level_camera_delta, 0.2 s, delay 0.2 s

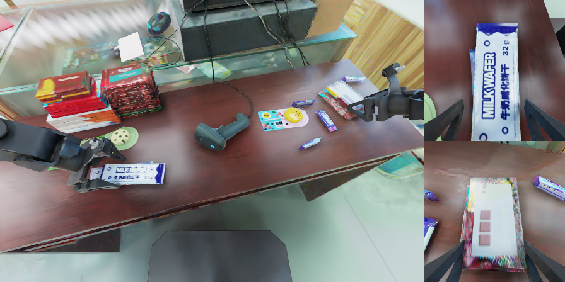R 455 447 397, -32 70 64, 89 -1 45, 67. L -244 458 178, 58 82 2, 3 0 -100, 74. Base. Camera 483, 0 86 51, 100 0 0

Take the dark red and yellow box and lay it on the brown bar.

R499503499499500500492 L500500500500500500501 B500500500
